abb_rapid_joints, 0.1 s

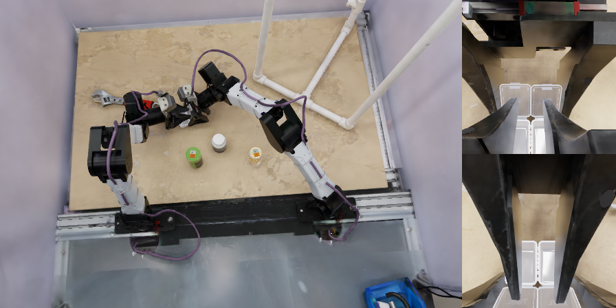R joints 39 147 117 -26 -58 -52, 363 153 23, -30 85 -44, 94 33 -1, 55. L joints -1 109 42 33 68 31, 366 150 54, 30 -93 -21, -95 -31 4, 24. Camera -123 19 1215, 27 -1 -96, -6 -100 -1
T_ROB_R: MoveAbsJ [38.8,147.2,117.0,-26.0,-57.9,-51.8], vmax, fine, tool0;
T_ROB_R: g_MoveTo 54.7;
T_ROB_L: MoveAbsJ [-0.7,109.4,41.8,33.5,68.0,30.5], vmax, fine, tool0;
T_ROB_L: g_MoveTo 24.1;

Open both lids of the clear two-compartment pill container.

T_ROB_R: g_MoveTo 48.0;
T_ROB_L: MoveAbsJ [-0.7,109.5,41.8,34.0,67.1,30.9], vmax, fine, tool0;
T_ROB_L: g_MoveTo 23.9;
